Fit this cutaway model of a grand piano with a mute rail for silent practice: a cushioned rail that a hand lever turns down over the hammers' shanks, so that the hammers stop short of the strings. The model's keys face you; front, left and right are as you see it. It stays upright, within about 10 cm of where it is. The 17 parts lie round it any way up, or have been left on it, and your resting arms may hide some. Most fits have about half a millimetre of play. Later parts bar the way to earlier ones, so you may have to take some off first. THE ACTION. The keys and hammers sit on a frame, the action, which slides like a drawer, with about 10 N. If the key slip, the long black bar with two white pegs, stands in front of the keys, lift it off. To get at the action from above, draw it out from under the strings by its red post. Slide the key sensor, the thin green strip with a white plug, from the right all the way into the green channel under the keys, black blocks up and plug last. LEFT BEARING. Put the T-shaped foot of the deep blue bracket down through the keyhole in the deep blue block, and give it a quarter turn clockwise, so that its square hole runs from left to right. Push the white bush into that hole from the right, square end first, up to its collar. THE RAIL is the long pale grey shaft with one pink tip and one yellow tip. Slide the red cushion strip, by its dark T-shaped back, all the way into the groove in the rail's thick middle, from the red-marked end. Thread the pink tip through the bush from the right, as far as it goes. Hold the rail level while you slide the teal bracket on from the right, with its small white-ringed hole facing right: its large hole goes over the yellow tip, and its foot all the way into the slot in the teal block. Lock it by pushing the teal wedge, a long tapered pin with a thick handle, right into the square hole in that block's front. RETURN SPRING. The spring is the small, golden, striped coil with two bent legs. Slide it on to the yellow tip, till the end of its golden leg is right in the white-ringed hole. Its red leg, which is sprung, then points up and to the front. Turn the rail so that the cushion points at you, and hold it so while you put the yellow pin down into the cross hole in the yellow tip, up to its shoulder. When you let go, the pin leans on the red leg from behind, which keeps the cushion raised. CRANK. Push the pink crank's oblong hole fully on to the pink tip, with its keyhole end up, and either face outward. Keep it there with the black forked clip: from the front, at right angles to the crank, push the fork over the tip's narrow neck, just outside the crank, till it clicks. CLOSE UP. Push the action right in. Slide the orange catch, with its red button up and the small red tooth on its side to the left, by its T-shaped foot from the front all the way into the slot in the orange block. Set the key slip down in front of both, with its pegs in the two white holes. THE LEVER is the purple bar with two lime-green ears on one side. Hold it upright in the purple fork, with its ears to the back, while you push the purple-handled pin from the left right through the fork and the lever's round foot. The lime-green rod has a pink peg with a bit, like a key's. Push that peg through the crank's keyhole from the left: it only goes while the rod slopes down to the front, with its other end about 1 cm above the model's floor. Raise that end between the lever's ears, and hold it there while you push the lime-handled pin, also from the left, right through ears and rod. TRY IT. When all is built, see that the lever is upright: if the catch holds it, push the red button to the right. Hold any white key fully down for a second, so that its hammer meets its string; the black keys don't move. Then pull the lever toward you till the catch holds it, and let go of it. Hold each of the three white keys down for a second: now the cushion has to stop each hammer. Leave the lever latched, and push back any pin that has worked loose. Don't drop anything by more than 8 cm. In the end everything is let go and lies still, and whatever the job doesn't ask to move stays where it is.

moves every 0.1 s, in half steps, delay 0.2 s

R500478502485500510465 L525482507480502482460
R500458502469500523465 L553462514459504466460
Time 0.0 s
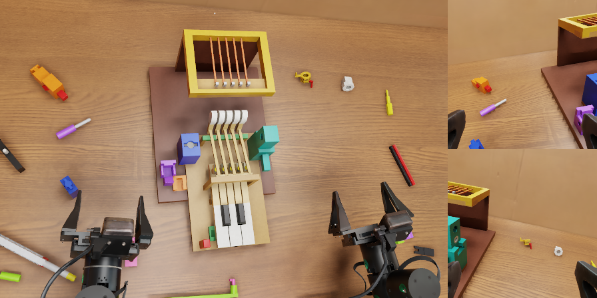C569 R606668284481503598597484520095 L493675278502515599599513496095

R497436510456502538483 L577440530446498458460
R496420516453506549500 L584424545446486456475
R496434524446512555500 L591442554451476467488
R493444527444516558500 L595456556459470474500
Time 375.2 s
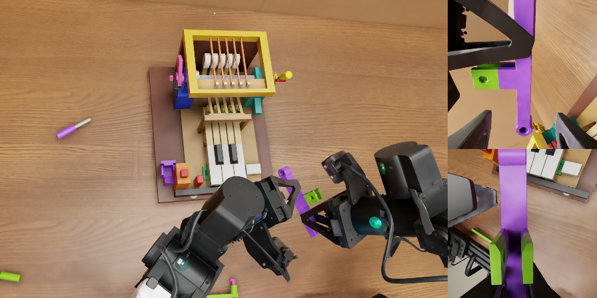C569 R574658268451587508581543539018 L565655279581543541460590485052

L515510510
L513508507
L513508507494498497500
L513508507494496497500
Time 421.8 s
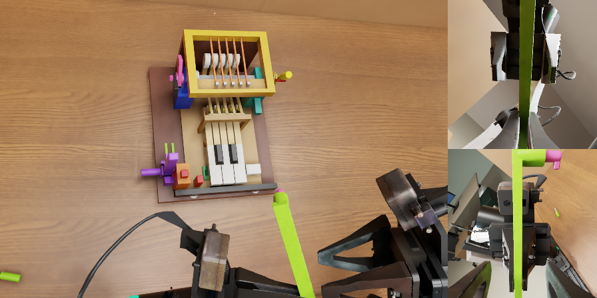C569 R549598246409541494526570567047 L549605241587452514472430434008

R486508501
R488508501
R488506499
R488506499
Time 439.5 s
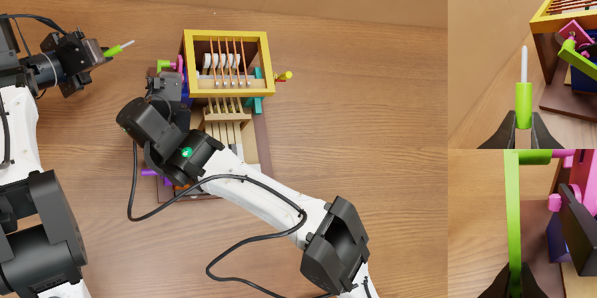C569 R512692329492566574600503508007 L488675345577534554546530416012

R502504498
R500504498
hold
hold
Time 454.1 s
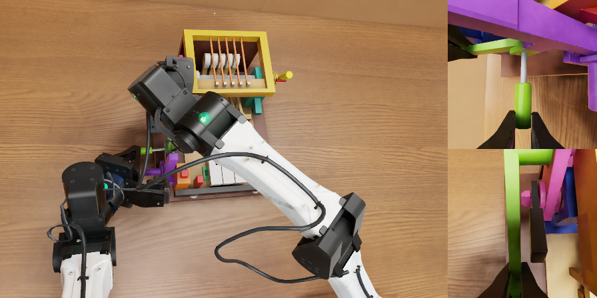C569 R517687325493586551600504508007 L504693303538550578506582444012

L504502500
L504502500
L504502500
hold
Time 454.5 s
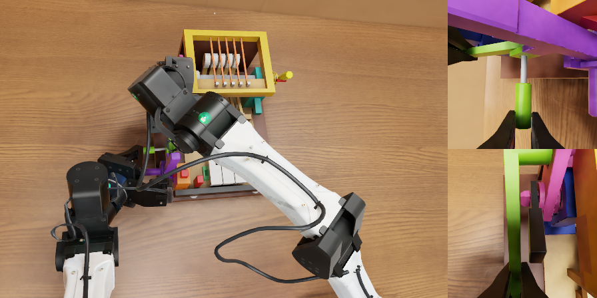C569 R517687326493586551600503508007 L505693303538550578506582443012

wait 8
L508502499
L514502499
L520502500
L524502500
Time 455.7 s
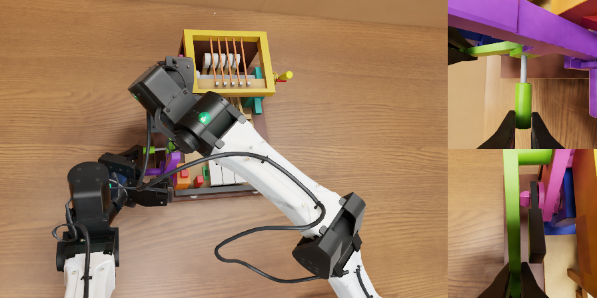C569 R517687326493586551600503508008 L505693303537550578507582444012

L524502499
L514502497
L506502497
L504502496
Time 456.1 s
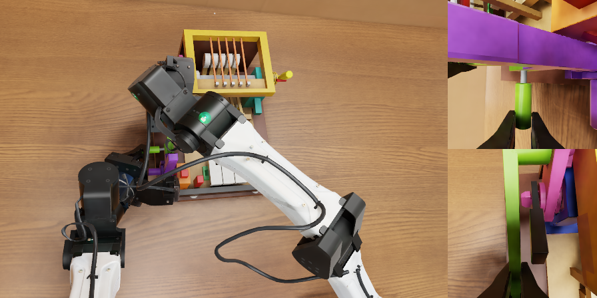C569 R517687325492586551600505507008 L507693304536551578506583444012

L504502496
L504502496
L504502496
L504502496
L504502496
L504502496
L504502496
L504502496
L502502498
L502502498
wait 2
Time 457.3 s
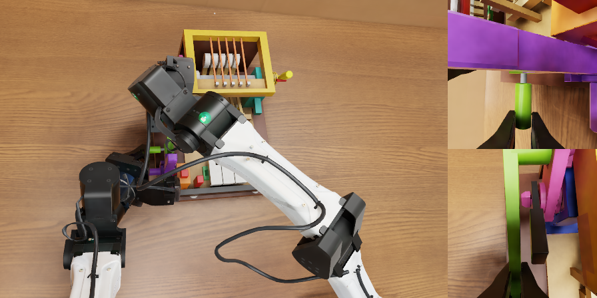C569 R517687325492586551600505507008 L508693304537550578506582444012

hold
L506500499
L512500499
L518500502
L520500502
L516500502
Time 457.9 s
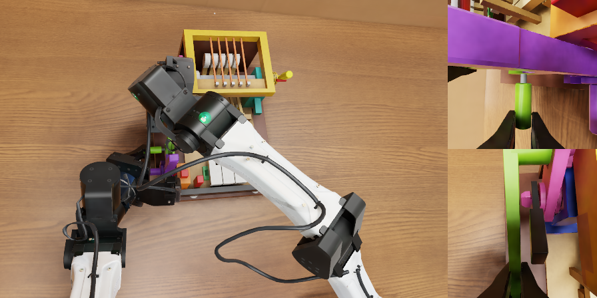C569 R517687325493586551600504507008 L508693304537550578506583444012

L510500501
L508500501
L506500501
L506500501
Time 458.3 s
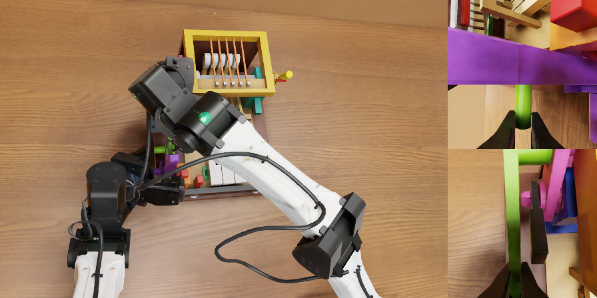C569 R517687325493586551600504508008 L510693304537550578506583444012

L506500501
L504500500
hold
hold
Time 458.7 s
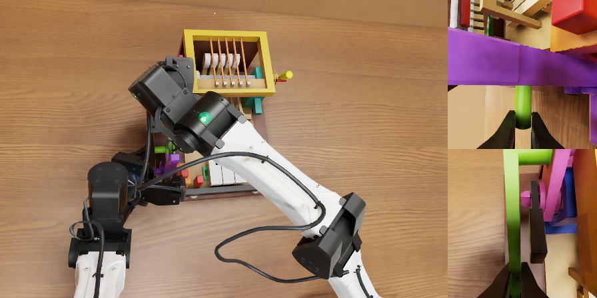C569 R517687325493586551600504508008 L510693304537550578506583444012

hold
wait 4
R500500500500500500514 L504500500500500500519
R500500500500500500513 L502500500500500500519
R500500500500500500510 L500500502500500500514
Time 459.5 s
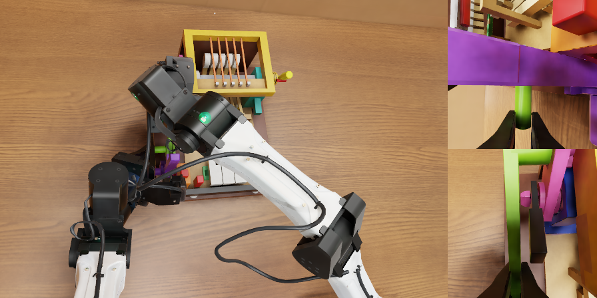C569 R517687325493586551600504508009 L510693304537550578506582444014

L479494510504492502500
L477494510504490502500
L479494510504490502500
L481494508504490502500
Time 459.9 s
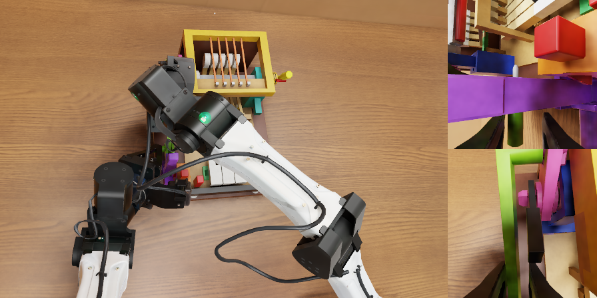C569 R517687325493586551600504506020 L514694303541551575505581442030

L485496507502492502500
R501480494502498500500 L485492492502494502500
R501464490 L486486480
R501452488504498504500 L489484473
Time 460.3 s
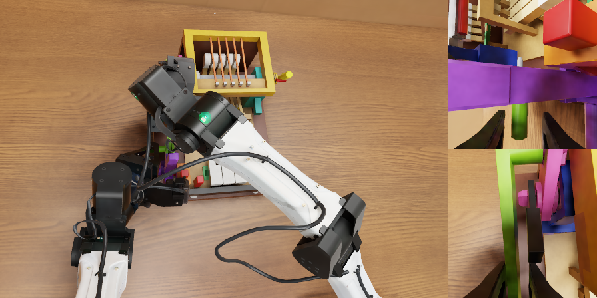C569 R517687325493586551600504506020 L512693304538551577506582443030

R497438494507498509500 L493486473
R497434494509498509500 L497492476
R497438494507498509500 L500496482
R497450490506500505500 L500496482
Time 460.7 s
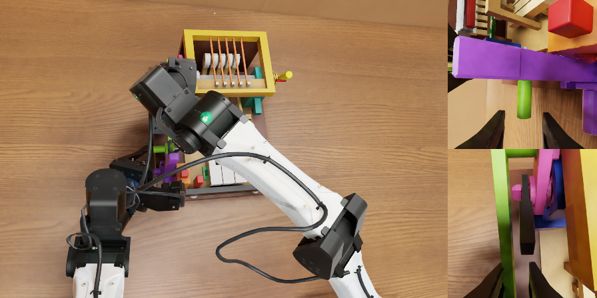C569 R518685324494586550600504506020 L509690300536550579507583444030

R497460488 L498496482
R495462487504500504500 L498492480500506500500
R495462487504500502500 L500492480502508500500
R495462487 L502492480502508500500
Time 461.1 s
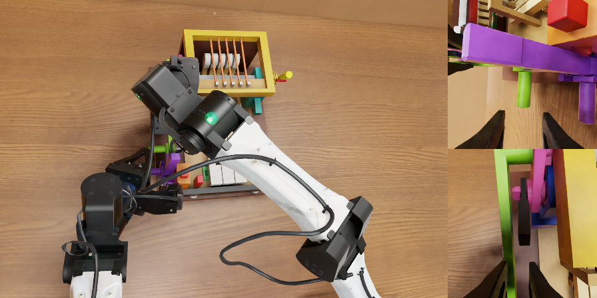C569 R519683323494587549600503507020 L508690299535550579508582444030

R493462491506500505500 L504496482500508500500
R492466495506500505500 L508498485500508500500
R494466497505502507500 L509500489500508502500
R492466499507502507500 L509502491500506502500
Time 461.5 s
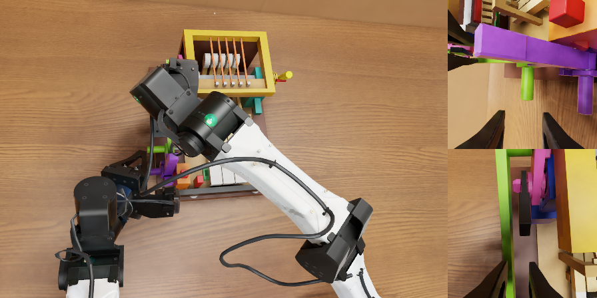C569 R519682321495588548600501508020 L507688297536550579509582444030

R492468499507502507500 L509502493500506502500
R492468499507502507500 L509500493502506500500
R494470499507502507500 L507500493
R496470502506502505500 L507502495
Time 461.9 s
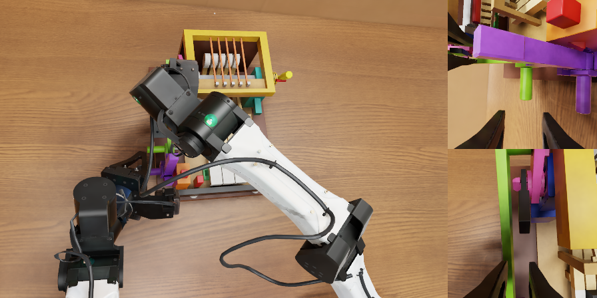C569 R519682321495588548600502508020 L507688297536550579508582444030

R502480502 L504500498
R504494502
R504502500
R502504500
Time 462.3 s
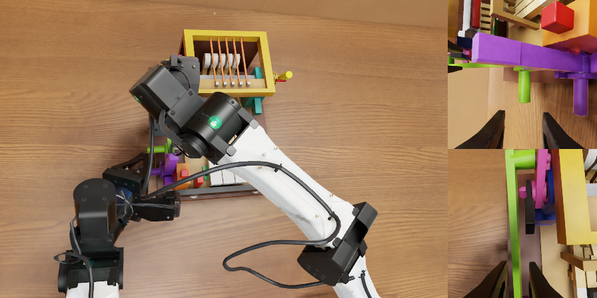C569 R518678321493586551600505507020 L507688296538550578507583444030

R502504500
hold
hold
hold
R513494469494498497480 L500500500500500500470
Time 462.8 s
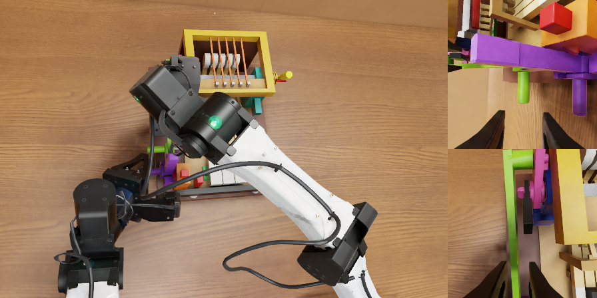C569 R518678321493586551600504507020 L508688296538550578507583444030

R527488436489498493480 L500502500500500500470
R540466408485498494495 L500502500500500500492
R541448396486498499500
R562466408480498500500
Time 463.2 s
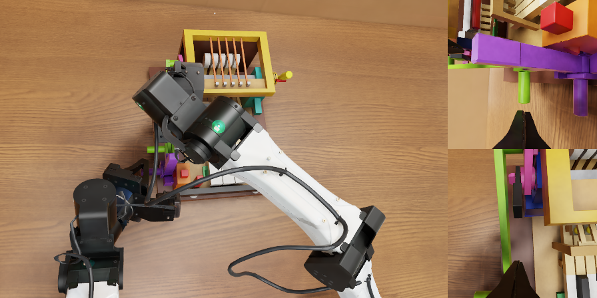C569 R522675314496588547600500507000 L508688296538550578507583444000

R581498422474498497500
R594544449468498495500
R597576472465498492500
R600596488462498494500 L499464510494502499500
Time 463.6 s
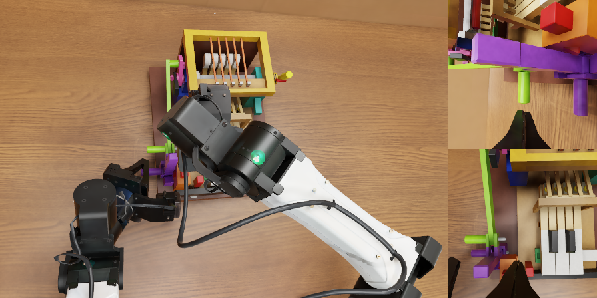C569 R531668301496591542600501509000 L508688296538550578507583444000

R598602484462494496500 L498424522488502497500
R585600475464490500500 L494418542473504489500
R576596468468490503500 L488430555462506482500
R547588471476490503500 L487464543444506474500
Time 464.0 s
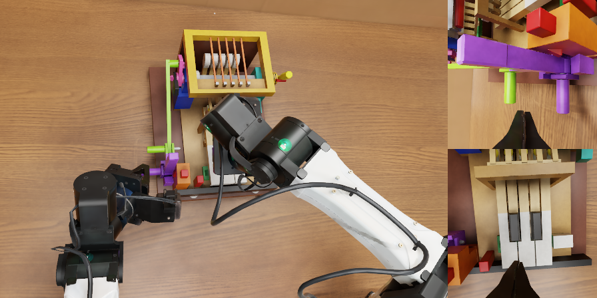C569 R548681300501596527600498505000 L508687295539559570507574433000

R527580473482490502500 L491472533443506470500
R510566479486492503500 L493452531449504465500
R508556481488494501500 L493442529452502461500
R508542485490496501500 L491436527452498457500
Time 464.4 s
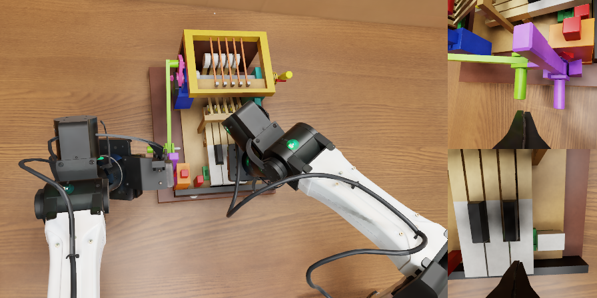C569 R556692298499598519600499507000 L506684298549576542515540410000

R510536485490496499500 L491432527454494455500
R510532485490496499500 L499434530457490453500
R509530487490496499500 L507438533457488451500
R509530487490496499500 L525466527473490465500
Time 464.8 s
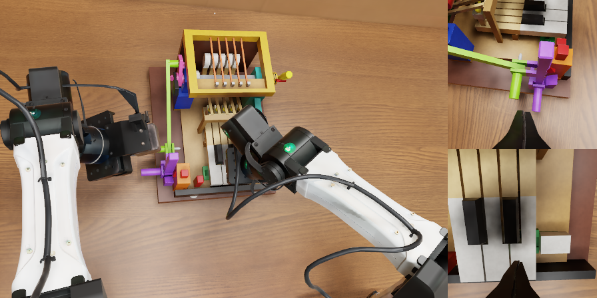C569 R555695298498598519600500508000 L504677299565574515522500403000

R509528487490496499500 L538490522492492479500
R507524489490498499500 L541500512499494488500
R505516492494498499500 L542506500495496491500
R502514496 L528496497495496493500
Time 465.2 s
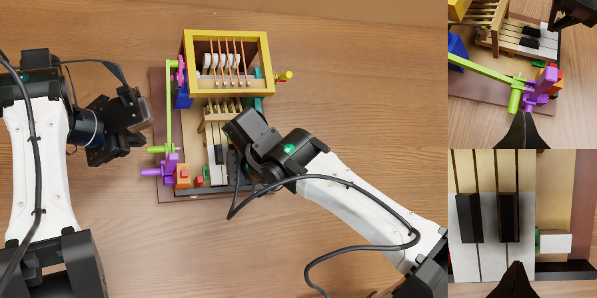C569 R556697297498599516600501509000 L508675303576565508525482405000

R502512496 L514488497496496496500
R502508500 L508484499
R502506500 L506484499
R502504500 L506484499
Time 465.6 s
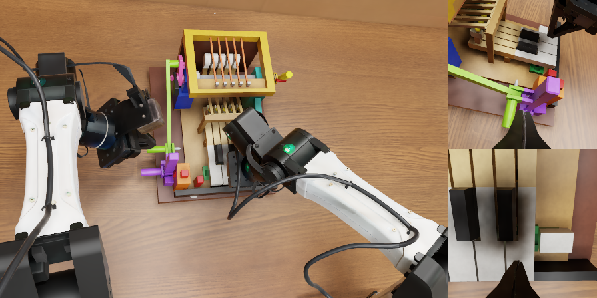C569 R556698296498599515599501510000 L510677303577564507525479406000

L506484499
L506484499
L506486499
L504492498
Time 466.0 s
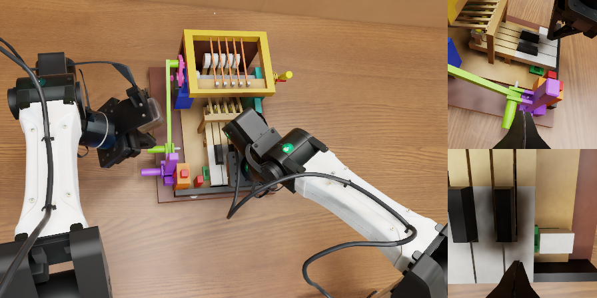C569 R557698296498599514599501510000 L510676303577563507526479406000

hold
hold
hold
R500508502
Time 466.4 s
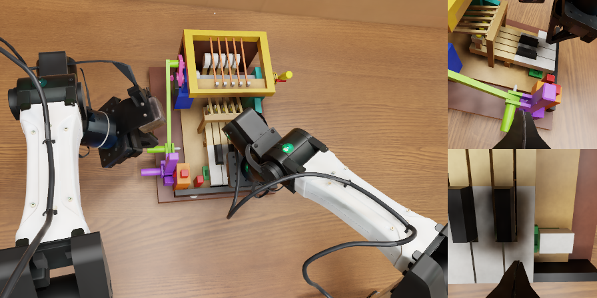C569 R557698296498599514599501510000 L511675303577563508526479406000

R502516502
R504520502
R504520500
R504520500
R504520500
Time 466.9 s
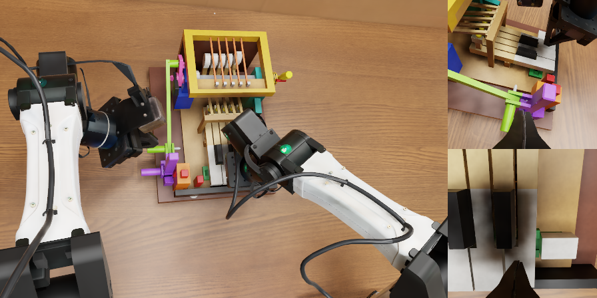C569 R556701296497599515599501510000 L511675303577563508526479406000

R504518500498502498500
R506516501
R506514501
R506514501
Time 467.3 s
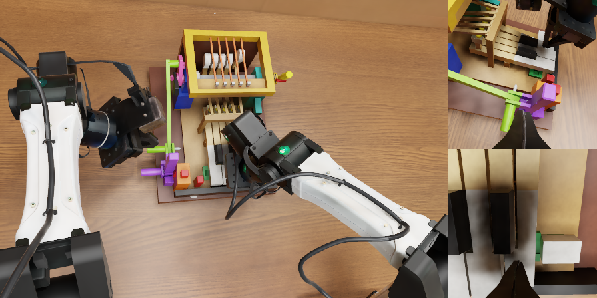C569 R556702296497599515600501510000 L511675303577563508526479406000

R504516500
R504516500
R504516500
R504516500
R506516501
R506516501
R506516501
R504516500
R506516501
R506516501
R504516500
R506516501
R506516501
R504516500
R504516500
R506516501
R504516500
R504516500
R506516501
R506516501
R504516500
R504516500
R504504500 L510508501
R504492498 L522516504
R502480498 L530522503
R500468500 L532524501
R498468504 L530524501
R493472507 L530522501
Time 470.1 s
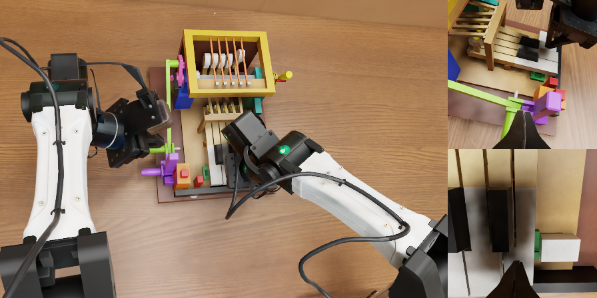C569 R557701295499599513600500510000 L515678304577563508525481405000

R491474509506500505500 L522514486
R491476509506500505500 L513506473
R491476509 L506498466
R493476507 L503496468
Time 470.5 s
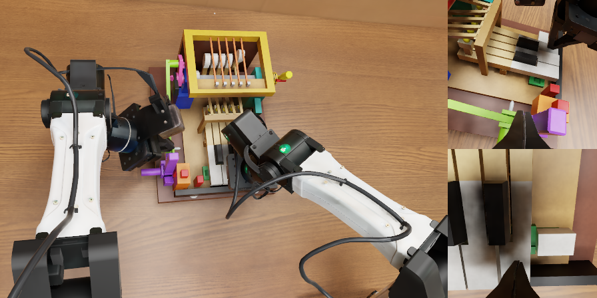C569 R557701295499599513600500510000 L519681302577563507525480405000

R491476509506500505500 L504500464
R493478509 L504504460
R493482507 L505508456
R496486504 L505512454
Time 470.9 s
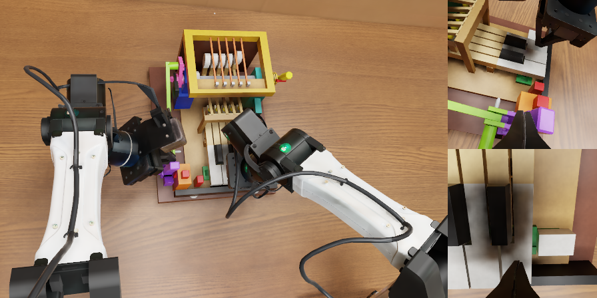C569 R557700296499599513600500510000 L520681296577563508526480405000

R498488502 L505516454
R500490502 L505520456
R500494502 L504522460
L504522466
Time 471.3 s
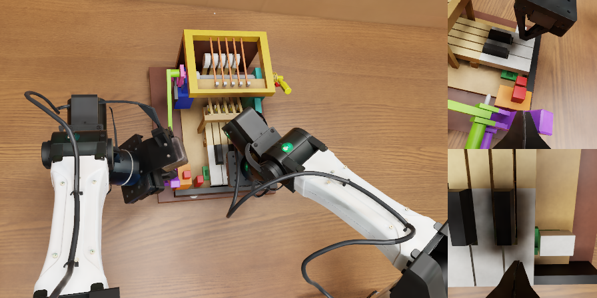C569 R556699296497599515600501510000 L521682288577563508526481405000

L503520472
L502516482
L501514486
L501516486
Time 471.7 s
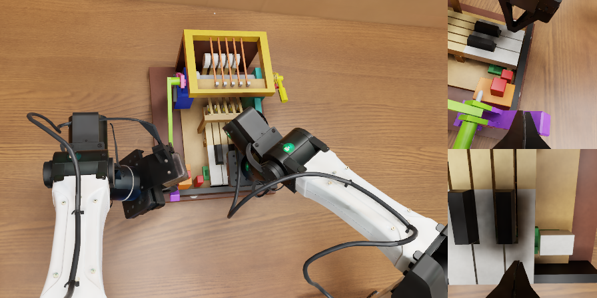C569 R556698296497599515600501510000 L521684284577563509526481405000

L502518484
L502518484
L502518484
L501516486
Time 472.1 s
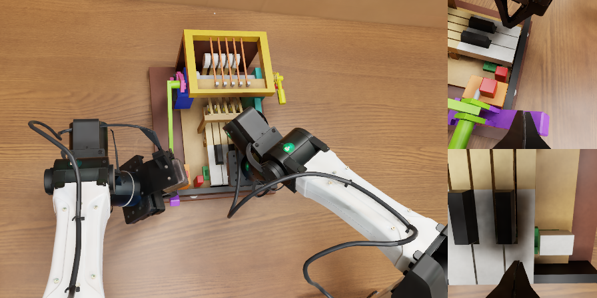C569 R556698296497599515600501510000 L522686281577563509526481405000

L501512490
L501512492494500499500
L501512492494500499500
L501512492494500499500
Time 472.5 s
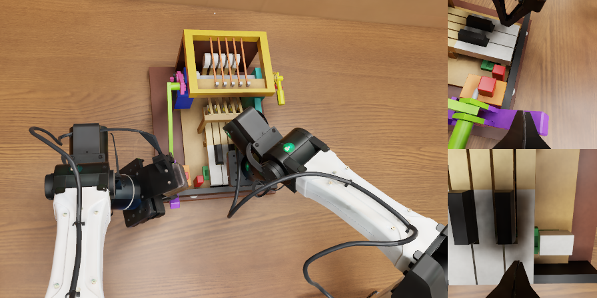C569 R557698296497599515600501510000 L522687281577563509526483405000

L501512492494500499500
L499512492494500499500
L499510494
L499510494
L498510496
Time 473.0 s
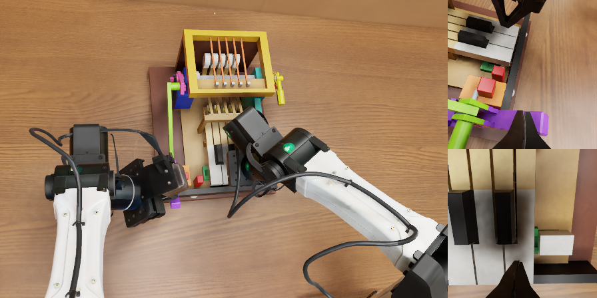C569 R557698296497599515600501510000 L522687281578562510526483405000

L498510496
L498510496
L496510496
L496510496
L496510496
L496510496
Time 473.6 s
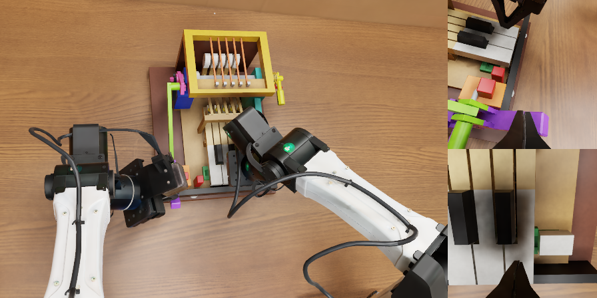C569 R557698296497599515600501510000 L522687281579561509526481405000

L496508496
L496508496
L495504512
L493498527
L493492533
L490482539501500506500
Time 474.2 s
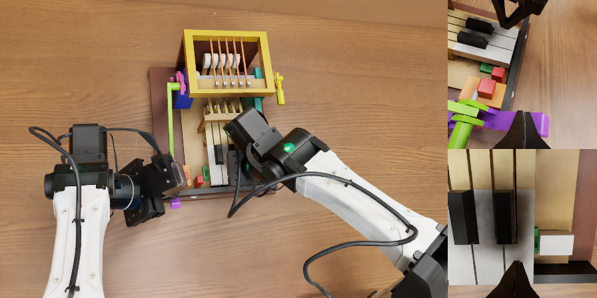C569 R557698296497599515600501510000 L522687281580560508525478406000

L489474543507500507500
L491468549512500505500
L483456548514500503500
L475444546516500502500
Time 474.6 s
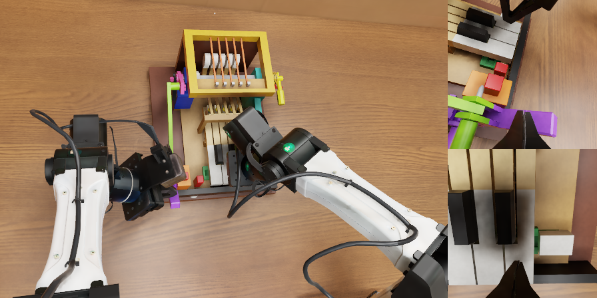C569 R557698296497599515600501510000 L521688283578563503526473407000

L467438545520500500500
L461436546524500499500
L462436540524500499500
L464436534526502499500
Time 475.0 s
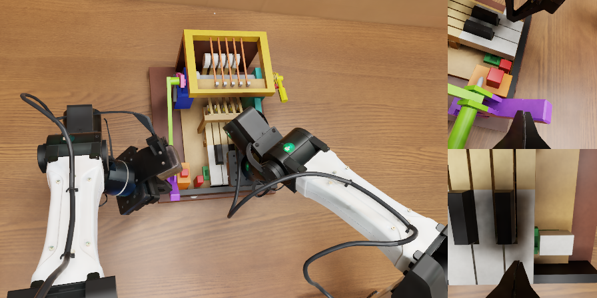C569 R557698296497599515600501510000 L517684284577564501527469409000

L474446536526502499500
L484456537526502499500
L490462535524502499500
L493464533522500498500
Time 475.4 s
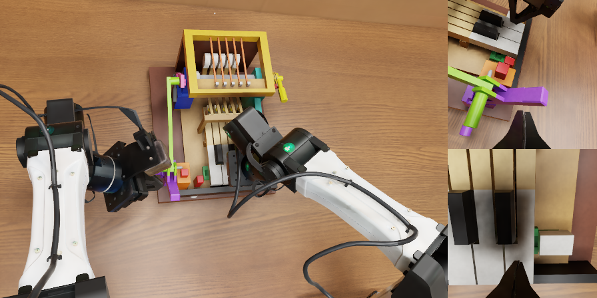C569 R557698296497599515600501510000 L514680285577564502527470408000

L493464533522500498500
L493464533520500498500
L495470528518500498500
L498478516512500497500
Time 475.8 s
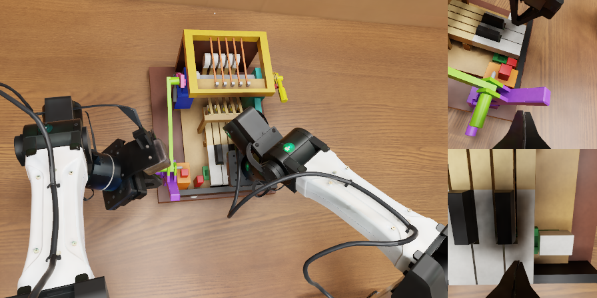C569 R557698296497599515600501510000 L513679286577564503526474407000

L501486508506500497500
L501488506
L502492504
L500496500
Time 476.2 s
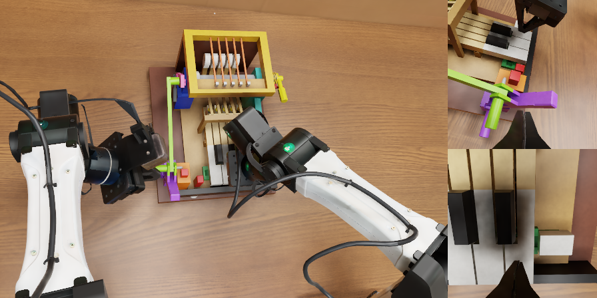C569 R557698296497599515600501510000 L513677288577563506525478406000

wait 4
R500508500
R502516500
R504520498498502498500
R506526497
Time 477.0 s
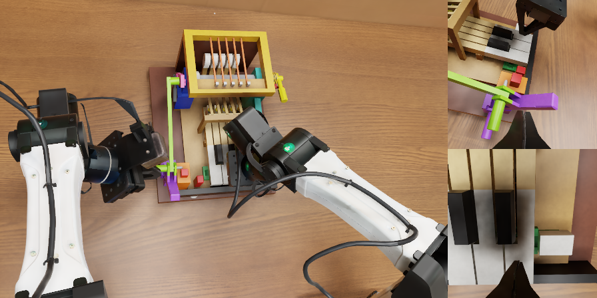C569 R556698297497599515600501510000 L513676289578562507525479406000

R509532495
R511540495496502496500
R515542490495502493500
R518542486493502491500
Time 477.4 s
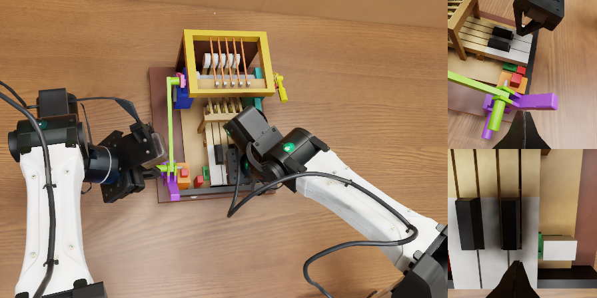C569 R555698298495598517599503510000 L513676289578562507525479406000

R518540486493502491500
R517538488493502491500
R518538486493502491500
R518538486493502491500
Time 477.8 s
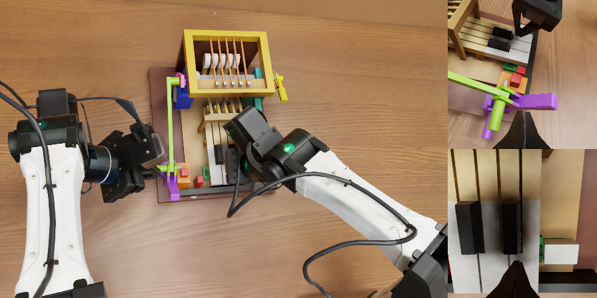C569 R555699298495598518599503510000 L513676289578562507525479406000

R518538486493502491500
R513532489493502493500
R511526491493502493500
R509522491494502495500
